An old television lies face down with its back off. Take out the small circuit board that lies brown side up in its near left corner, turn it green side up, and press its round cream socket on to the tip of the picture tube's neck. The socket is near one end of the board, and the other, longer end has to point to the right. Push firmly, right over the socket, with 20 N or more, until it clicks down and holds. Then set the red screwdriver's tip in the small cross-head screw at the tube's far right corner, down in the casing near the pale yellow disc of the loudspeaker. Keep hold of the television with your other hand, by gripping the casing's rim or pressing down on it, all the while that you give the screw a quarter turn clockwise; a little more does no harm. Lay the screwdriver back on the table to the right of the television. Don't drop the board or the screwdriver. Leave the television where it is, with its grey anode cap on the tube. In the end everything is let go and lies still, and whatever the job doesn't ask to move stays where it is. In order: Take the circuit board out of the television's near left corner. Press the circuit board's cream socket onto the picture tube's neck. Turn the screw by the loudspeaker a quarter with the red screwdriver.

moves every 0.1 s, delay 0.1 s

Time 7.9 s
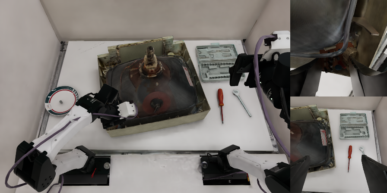C561 R576624346498537593600498503091 L461713339530593521526513404049

L498506500498500503460
L498506500498500502460
L499506500498500502490
L499506500498500502490
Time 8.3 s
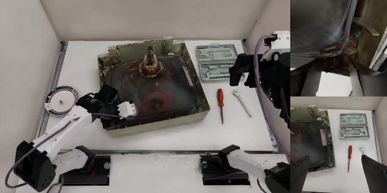C561 R576624346498537593600498503091 L461713339530593521526513404049

L499506500498500503490
L499506500498500503490
L499506500498500503490
L498506500498500503490
L498506500498500503490
L499506500498500503490
L499503500498500503514
L499500500498500503513
L497500498498500503512
L496500497
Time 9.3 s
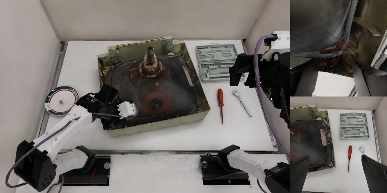C561 R576624346498537593600498503091 L461713339530593520526512404060

L496500497
L496501497
L496501497
L496501497
L496501497
L497501497
L497501497
L497501497
L498501497
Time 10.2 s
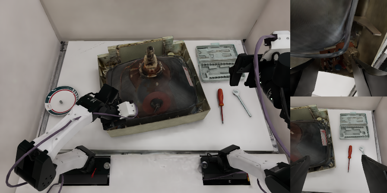C561 R576624346498537593600498503091 L460713339528594520526513404060

L499501497
hold
hold
hold
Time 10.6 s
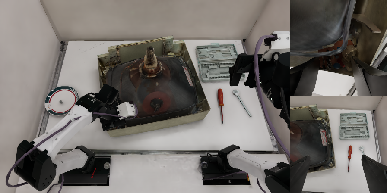C561 R576624346498537593600498503091 L460714338527594519526512404060

hold
L501501501
L501502501
L501503501
L501504501
L501505502
L502505503
L502505504
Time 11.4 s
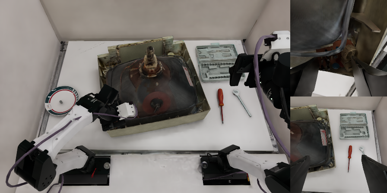C561 R576624346498537593600498503091 L459714337527595518526511404060

L503505504
L503506505
L503507505
L500500500500500500500
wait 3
L500498500501500499500
L500496500
L502495502
L504494504
L504494504
L503494504
L503496505
L503498506
L503500506
L503501506
L503502506
L503503506
L503503506
L503503506
L503503506
L503503506
L503503506
L503503506
L503503506
L503503506
L501495503505500497500
L499486500509500495500
L499486500508500495500
L499488500507500496500
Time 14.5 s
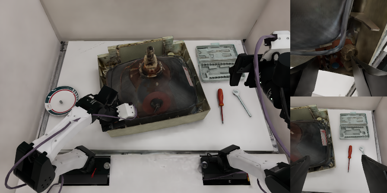C561 R576624346498537593600498503091 L459712337530593523527515405060

L500496500
hold
L501502502498500501500
L503502504497501502500
L505503506496501502500
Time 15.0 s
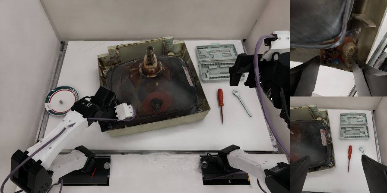C561 R576624346498537593600498503091 L459712337530592524527516405060

L505502506497501502500
L505499507499501501500
L505496506
L504494507
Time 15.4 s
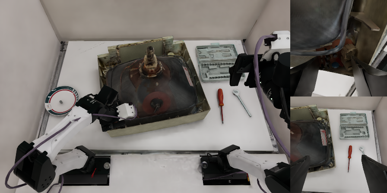C561 R576624346498537593600498503091 L459715337527595519526511404060

L504494506
L504493506
L504493506
L504493506
L504494506
L503496504
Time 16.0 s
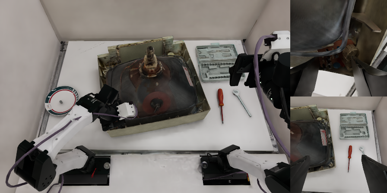C561 R576624346498537593600498503091 L460713338527594520526512404060

L502498502
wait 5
L501502500499500500500
L501504500498500501500
L501505500497500501500
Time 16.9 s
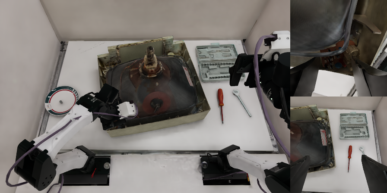C561 R576624346498537593600498503091 L460713339527594519526512404060

L501505500497500501500
L501504500
L501505500497500501500
L500500500500500500500
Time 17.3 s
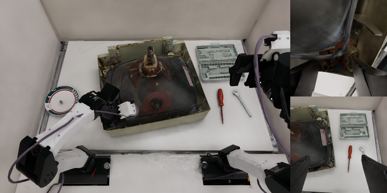C561 R576624346498537593600498503091 L460714339526595517525510404060

hold
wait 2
L500495500
L500490500
L500481501500500499492
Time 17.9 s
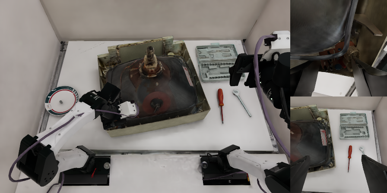C561 R576624346498537593600498503091 L460714339525595516525510404060

L499473502499500498492
L496475503492500494485
L494483503485500490490
L492494502478499486486
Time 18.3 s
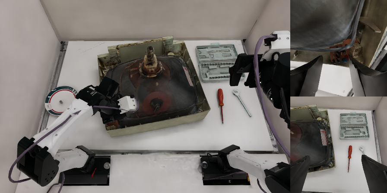C561 R576624346498537593600498503091 L460705343530594518527510404044

L496501500475501483492
L500501497475503480487
L503498497476504478492
L504496498476504477487
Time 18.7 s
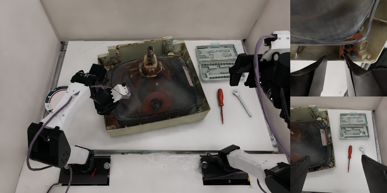C561 R576624346498537593600498503091 L456706348541591500530487406030

L505494497477503477492
L506494493482502481494
L507497488484502484494
L508498485486501485494
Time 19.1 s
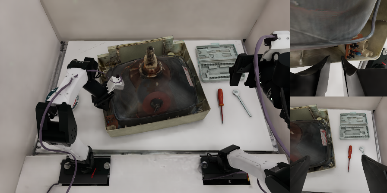C561 R576624346498537593600498503091 L455706351553583486525469408021

L508501487486500486500
L507503488488499489500
L507502487491499491500
L507501487493499493500
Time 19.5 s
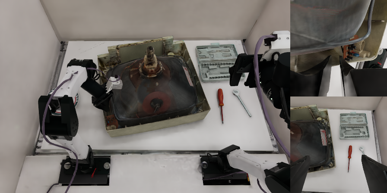C561 R576624346498537593600498503091 L456708351558579480522461410017

L506500486493498494500
L505501486493498494500
L505500487493498494500
L505500488493498494500
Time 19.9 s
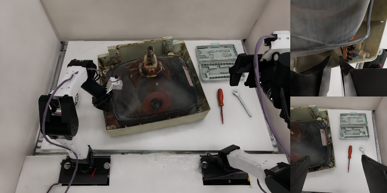C561 R576624346498537593600498503091 L456709350559578480521461411017

L505499488494498495500
L505499488493498495500
L504499489494498496500
L502498492495499497500
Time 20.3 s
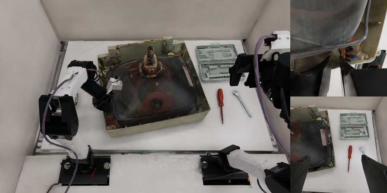C561 R576624346498537593600498503091 L457709349562576478521458412017

L501499494496499498500
L500499496
L500501497
hold
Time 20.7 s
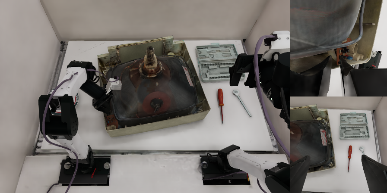C561 R576624346498537593600498503091 L458708347564574477521455413017

hold
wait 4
L500502500
L500503499
L501505497
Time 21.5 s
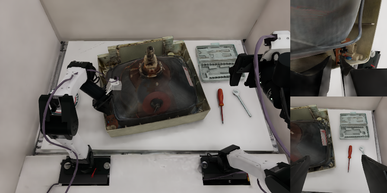C561 R576624346498537593600498503091 L458709347564573476521454414017

L501507497
L502506499
L502505501504500501500
L503505502505500501500
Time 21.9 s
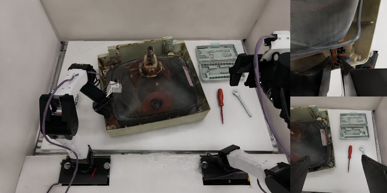C561 R576624346498537593600498503091 L458711344563573473521451415017

L502504502505500501500
L503505501504500500500
L500500500500500500500
hold
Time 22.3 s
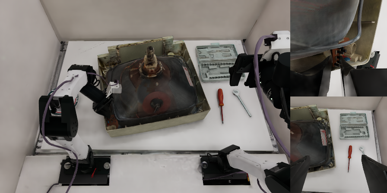C561 R576624346498537593600498503091 L458711344564573475521453414017

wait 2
L499496501
L496493501
L495488501504501504500
L495484500509501508500
L498484500516502513500
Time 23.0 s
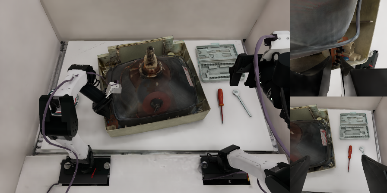C561 R576624346498537593600498503091 L457710344563573474521452415017

L500483498522502518500
L503488498525502520500
L501495499524499521500
L499499504525497521505
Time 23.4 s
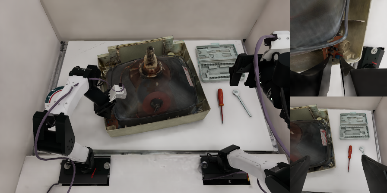C561 R576624346498537593600498503091 L460705339551585485519472406017

L498501508527495520505
L498501510530493518505
L498500512532492515500
L498499515534491512500
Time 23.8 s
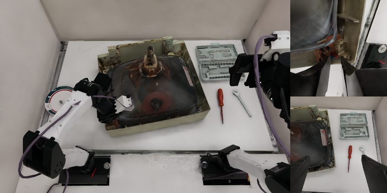C561 R576624346498537593600498503091 L461707334535594501518494402022

L498499517534490510500
L498497520528490506500
L499495521528490504500
L501494521529490502500
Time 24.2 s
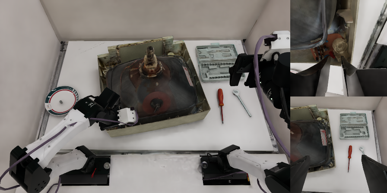C561 R576624346498537593600498503091 L460710333525594523517519403022

L502494519528491501500
L504492517527492500500
L504489520526490499500
L504489520521490498500
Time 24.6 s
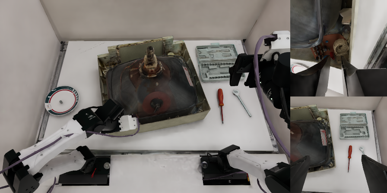C561 R576624346498537593600498503091 L460712332521591536515534407022

L503488519517491496500
L503487520513490495500
L504487518512492494500
L504488517511493494500
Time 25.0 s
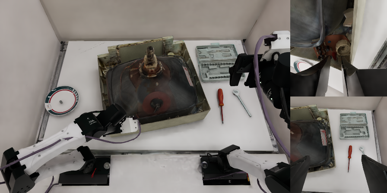C561 R576624346498537593600498503091 L460712332519589542515539409022

L504488516510493494500
L505489514509494495500
L504492511506496496500
L503495507504498497500
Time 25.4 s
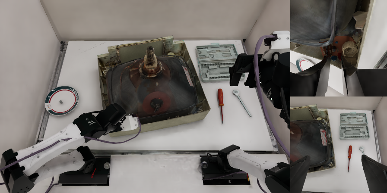C561 R576624346498537593600498503091 L461710335520585549521545413022

L503497503
L501499501
hold
hold
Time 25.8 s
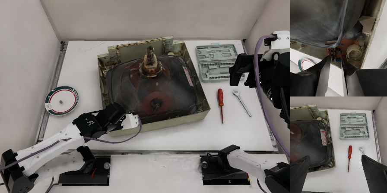C561 R576624346498537593600498503091 L461709337521583551523547415022

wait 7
L500500500499500501508
L499499502499499501508
L499500502500498501506
L499501503
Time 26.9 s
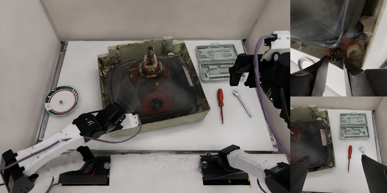C561 R576624346498537593600498503091 L461709337520583551524547415030

L500503503
L501504504500498500500
L501506504
L502506505
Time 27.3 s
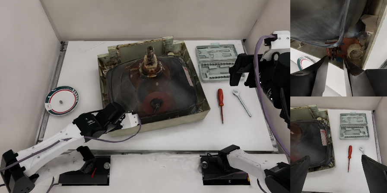C561 R576624346498537593600498503091 L460710337519584551525546415030

L502506506500498500500
L503506506
L503506506
L503506506501498499500
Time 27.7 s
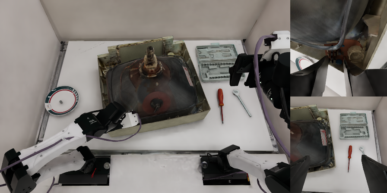C561 R576624346498537593600498503091 L460712338518584551526546415030

L503506506
L503506506
L503504505
L503502505
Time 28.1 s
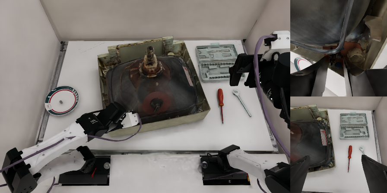C561 R576624346498537593600498503091 L459714339517584551527546416030

L504500504
L504500503
L503500503
L503500502
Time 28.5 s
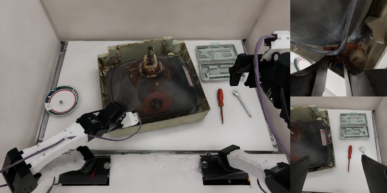C561 R576624346498537593600498503091 L460714339517584552528546416030

L503500502
L502500502
hold
hold
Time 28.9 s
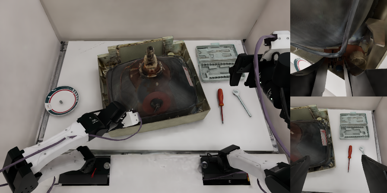C561 R576624346498537593600498503091 L460714340518583552528547416030

hold
hold
hold
L500500500500500500470
L500500499500499500470
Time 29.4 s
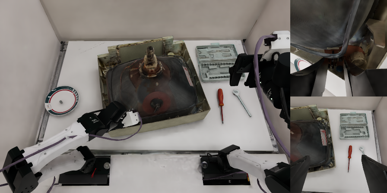C561 R576624346498537593600498503091 L461714340518584552528546416024

L499499501500499500477
L499499500500499500477
L499499500500499500477
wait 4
L499497500498497501490
L499496500495496502490
L499491500492494503490
L499487499491492503490
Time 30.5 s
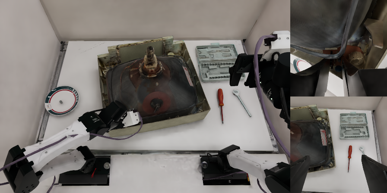C561 R576624346498537593600498503091 L461714340514587547527543414024

L498482499493492502490
L498477499496493500490
L497479498497495500490
L495484496497496501490
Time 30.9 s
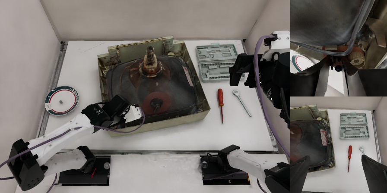C561 R576624346498537593600498503091 L461708341512588545532540414024

L495491495497497501490
L496494496497498501490
L497496497
L498496498
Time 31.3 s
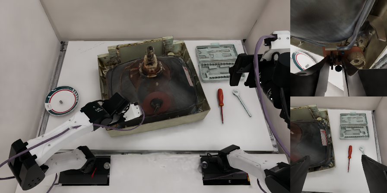C561 R576624346498537593600498503091 L460707340510589544532539414024

L499496498
L499496498
L500496499
L500497499
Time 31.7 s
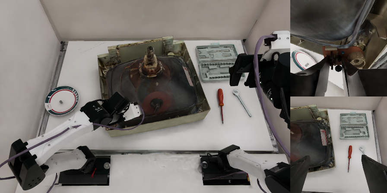C561 R576624346498537593600498503091 L460706340510589544533539414024

hold
hold
hold
hold
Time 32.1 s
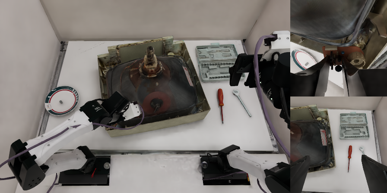C561 R576624346498537593600498503091 L460706340509590543533538414024

hold
R496506500497499502500 L501493500
R491511501493498505500 L500485500
R483521502487496509500 L501472500
R476529502482495512500 L500464500501501500490
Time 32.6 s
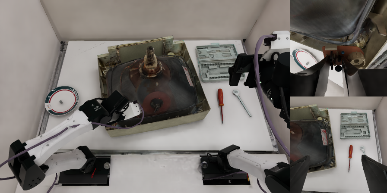C561 R574626347496539592600501505091 L460702340510589544534539414024

R472533501479494514500 L502461498505504503490
R470533497477493516500 L503463496509508506490
R471531495477494517500 L508467495513512509490
R470531494476494517500 L510468497518513511490
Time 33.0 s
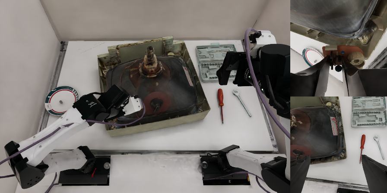C561 R567636350486557581599513508091 L464690340514586549528544415024

R469528492476494517500 L513468501522513511490
R469527491476494517500 L515467504524513511490
R469527492475494517500 L520468507526513511490
R470526492475494516500 L524469509527513511490
